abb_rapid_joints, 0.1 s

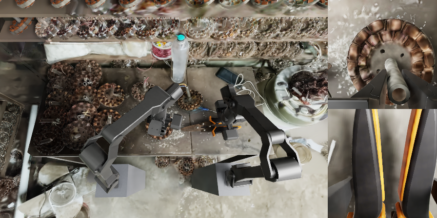R joints 7 91 55 -57 1 92, 247 -246 42, -4 -2 -100, -99 -10 4, 74. L joints -43 103 86 -76 1 152, 233 57 118, -4 2 -100, 26 97 1, 12. Camera 2 36 861, 37 0 -93, -1 -100 0
T_ROB_R: MoveAbsJ [7.0,90.8,55.2,-56.5,0.6,91.5], vmax, fine, tool0;
T_ROB_R: g_MoveTo 74.4;
T_ROB_L: MoveAbsJ [-42.9,102.8,86.4,-76.4,0.5,152.0], vmax, fine, tool0;
T_ROB_L: g_MoveTo 12.3;

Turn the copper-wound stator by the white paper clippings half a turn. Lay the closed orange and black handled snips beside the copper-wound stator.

T_ROB_R: MoveAbsJ [8.4,91.6,54.7,-55.4,0.4,96.1], vmax, fine, tool0;
T_ROB_R: g_MoveTo 55.5;
T_ROB_L: MoveAbsJ [-42.6,102.2,86.6,-76.4,0.2,160.6], vmax, fine, tool0;
T_ROB_L: g_MoveTo 0.0;
